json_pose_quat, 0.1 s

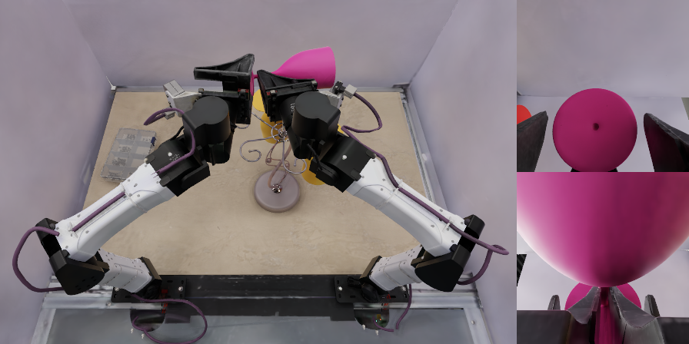R 337 -8 480, 98 22 -1, -1 -1 -100, 9. L 333 29 481, 100 -9 -1, 1 -1 100, 89. Camera -165 5 968, 49 0 -87, 0 -100 0
{"right": {"position": [0.337, -0.008, 0.480], "rotation": [0.547, -0.555, 0.445, -0.441], "gripper": 0.009}, "left": {"position": [0.333, 0.029, 0.481], "rotation": [0.517, 0.529, 0.476, 0.476], "gripper": 0.089}}

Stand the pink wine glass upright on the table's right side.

{"right": {"position": [0.340, -0.018, 0.482], "rotation": [0.558, -0.581, 0.386, -0.449], "gripper": 0.000}, "left": {"position": [0.322, 0.028, 0.479], "rotation": [0.508, 0.558, 0.444, 0.484]}}
